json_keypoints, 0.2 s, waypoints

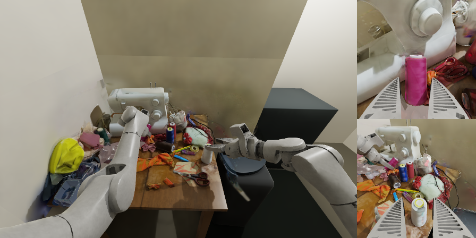R 568 -154 153, 67 49 -56, 59 -81 1, 71. L 752 237 56, 62 5 -78, -27 -92 -27, 77. Base. Camera 50 23 661, 82 -1 -57, 0 -100 2
{"right": {"points": [487.2, -213.2, 219.5, 540.6, -117.7, 152.3, 594.6, -191.1, 152.8]}, "left": {"points": [677.8, 231.6, 149.6, 739.0, 192.6, 42.5, 765.2, 281.9, 68.6]}, "base": [0.0, 0.0, 0.000]}

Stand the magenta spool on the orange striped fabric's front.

{"right": {"points": [486.8, -212.8, 219.1, 540.5, -117.0, 152.1, 595.3, -191.8, 153.2]}, "left": {"points": [678.0, 227.4, 149.7, 740.2, 191.8, 43.5, 764.1, 274.8, 67.6]}, "base": [-0.9, -0.1, 0.001]}
